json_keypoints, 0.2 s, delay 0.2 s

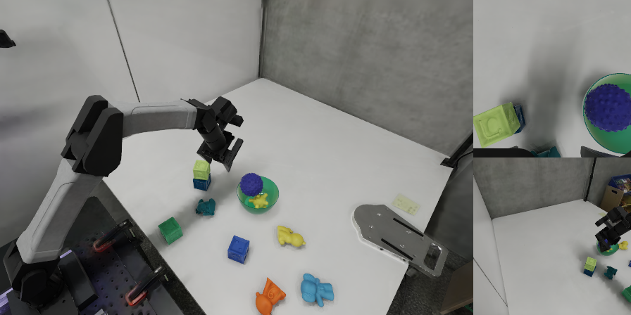R 530 15 171, 42 9 -90, 24 -97 2, 74. Camera 168 -418 741, 52 50 -69, 70 -71 1
{"arm": {"points": [480.0, 4.6, 279.3, 519.3, 60.8, 170.2, 541.6, -30.5, 171.7]}}

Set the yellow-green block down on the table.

{"arm": {"points": [477.4, 46.2, 289.3, 498.0, 108.2, 178.2, 542.1, 25.2, 179.9]}}
